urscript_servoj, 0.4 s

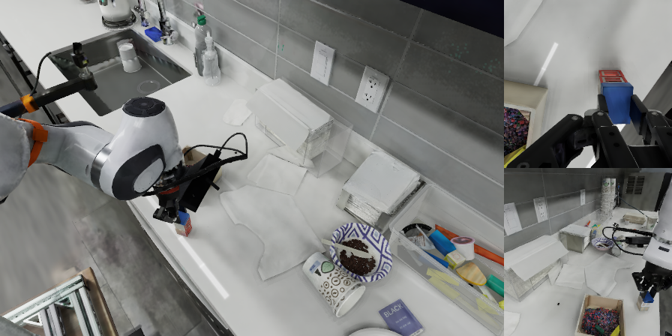R joints 32 -15 -9 -154 -3 140 -99, 366 161 79, 0 0 -100, -82 -57 0, 28. Camera 268 -296 769, 37 53 -76, 82 -57 0
servoj([0.5671, -0.2640, -0.1584, -2.6927, -0.0570, 2.4438, -1.7237])
rq_move(175)

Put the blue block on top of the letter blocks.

servoj([0.5713, -0.2410, -0.1641, -2.6913, -0.0541, 2.4631, -1.7400])
rq_move(132)
